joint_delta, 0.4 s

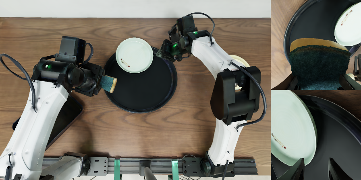R joints 11 126 98 -41 -27 25, 481 -76 81, 22 50 -84, -7 -85 -52, 28. L joints -8 80 73 -63 14 -81, 300 167 206, 29 -28 -92, 89 -29 37, 40. Camera 64 36 787, 33 1 -94, 1 -100 0

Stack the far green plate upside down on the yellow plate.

R524544498564511528499 L500500500500500500489
